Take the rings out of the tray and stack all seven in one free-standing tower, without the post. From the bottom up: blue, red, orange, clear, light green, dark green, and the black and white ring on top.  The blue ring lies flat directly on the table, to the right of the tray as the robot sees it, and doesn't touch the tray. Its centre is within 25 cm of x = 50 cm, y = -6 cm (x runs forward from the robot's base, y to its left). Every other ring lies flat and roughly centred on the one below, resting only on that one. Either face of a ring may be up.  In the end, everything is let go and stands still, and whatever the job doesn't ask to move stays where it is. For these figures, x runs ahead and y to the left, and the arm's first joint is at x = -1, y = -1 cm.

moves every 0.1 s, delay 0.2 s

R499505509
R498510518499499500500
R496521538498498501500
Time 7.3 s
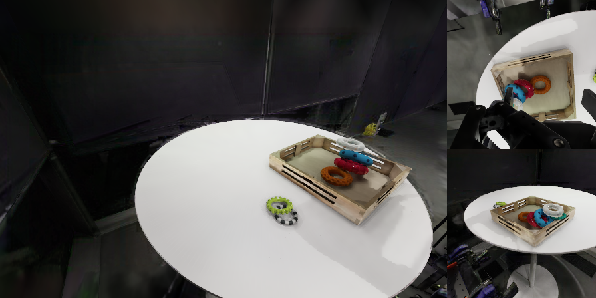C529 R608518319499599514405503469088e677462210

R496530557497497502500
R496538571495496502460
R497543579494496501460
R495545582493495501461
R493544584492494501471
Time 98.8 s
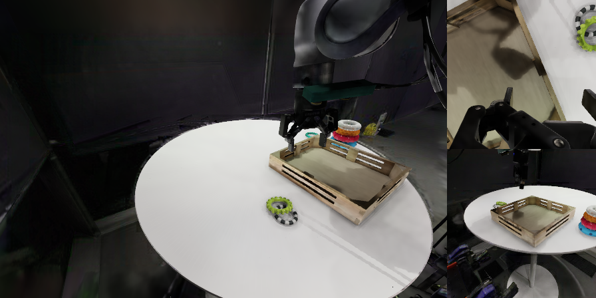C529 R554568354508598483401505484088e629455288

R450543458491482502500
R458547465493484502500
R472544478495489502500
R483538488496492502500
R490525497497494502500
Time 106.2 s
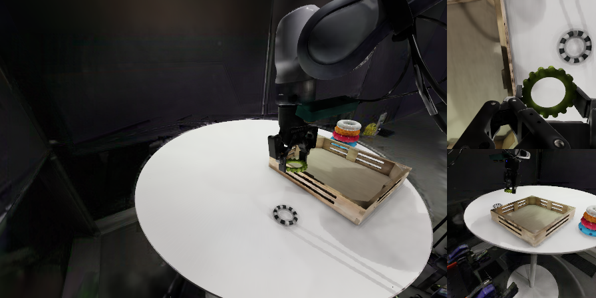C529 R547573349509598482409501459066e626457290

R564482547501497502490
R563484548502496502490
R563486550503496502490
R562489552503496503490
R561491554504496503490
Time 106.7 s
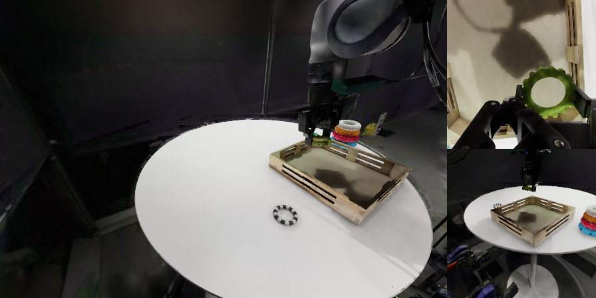C529 R572566370507599486408501460066e635454289

R560493556504496503490
R559494558504496503490
R558495560504496503490
R557497563504496503490
R556503565504496503490
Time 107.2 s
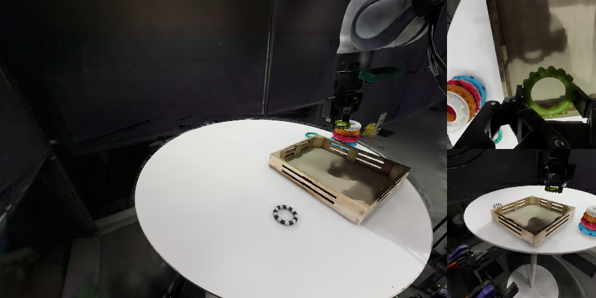C529 R594562388505600492408501460066e641453291

R555509567503496502490
R548516563502496502490
R542521559501496502490
R527525547500496503490
R515526536500496503490
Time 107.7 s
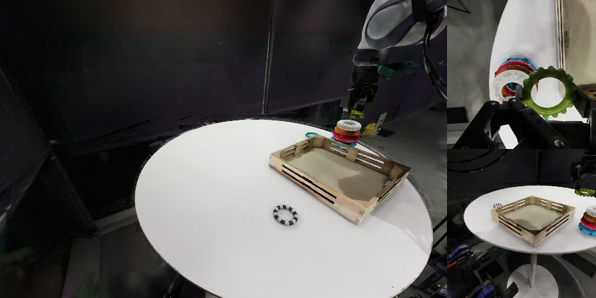C529 R620561409504600498409503460066e645456298

R503520524500496503490
R496513517499497503490
R494507512499497503490
R494504511499497503490
R495504509499497503490
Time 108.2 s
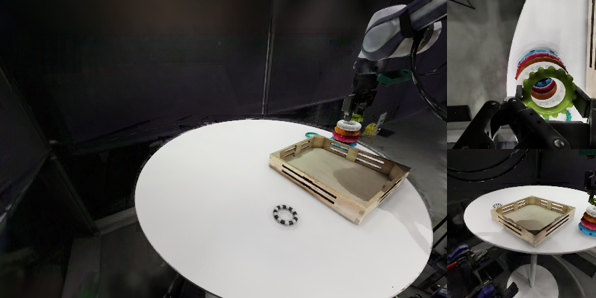C529 R627567417504600499409503459066e646461305

R495504509499497503490
R495505507499498503490
R497505505499499502490
R499503503
hold
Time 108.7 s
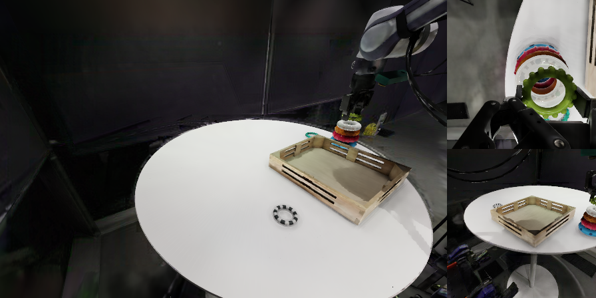C529 R626568419502600500410502457066e646462306

hold
R500498497
R500498496
R500498496
R500498496
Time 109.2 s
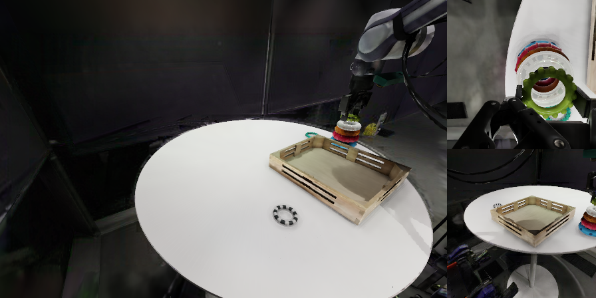C529 R626569421501600499410501457066e646463308

R500498497
R501498497
R501498498
R501498498
R501501498
R501505498499500499490
R501508498
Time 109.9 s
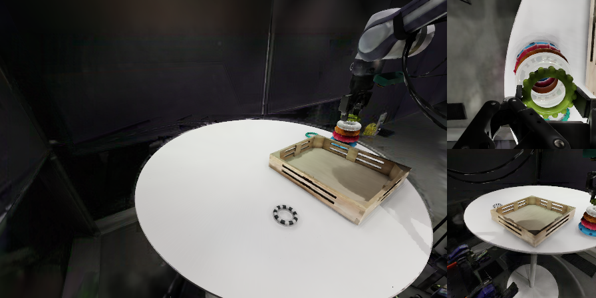C529 R626569420501600499410501457066e646463308

R502511499499500498490
R502513500
R502512501
R501511501
R501509502
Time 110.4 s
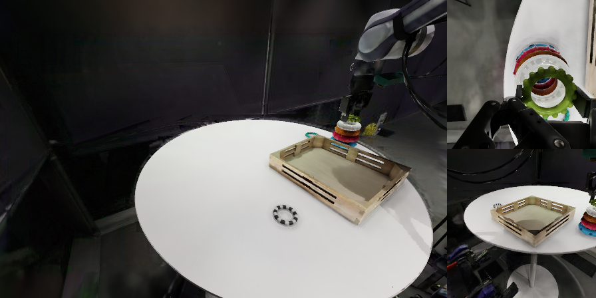C529 R626569420502600497410500457066e646463308

R501508502
R501508502
R501508502
R501507502
R501505503
R501502503
